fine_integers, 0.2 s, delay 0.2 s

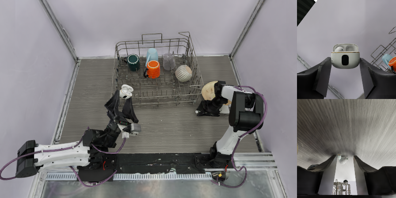R 281 -276 12, -2 23 -97, -100 9 4, 36. L 179 120 372, 70 -48 53, 10 -67 -74, 54. Camera -172 10 941, 51 2 -86, -1 -100 -3
28054,-27590,1247,-20112,22058,2753,3550,17944,12014,37242,-9243,9978,-23889,5372

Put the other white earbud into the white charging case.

28533,-27322,884,-20212,21741,2381,3614,17944,12014,37242,-9239,9979,-23907,4300
